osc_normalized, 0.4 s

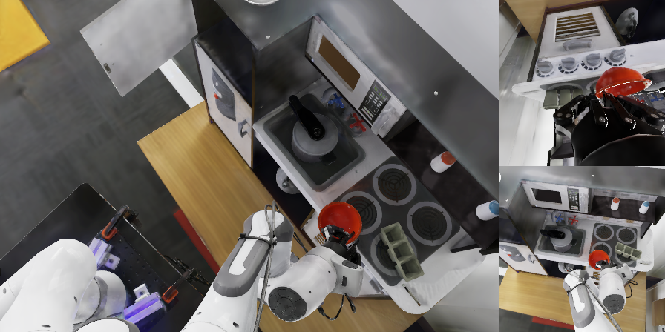R 543 -392 47, 70 -11 -70, 27 95 12, 17. Camera 269 -296 1056, 23 21 -95, 67 -74 0

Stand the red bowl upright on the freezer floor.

[-0.017, 0.000, 0.088, 0.000, 0.000, 0.000, 1.00]
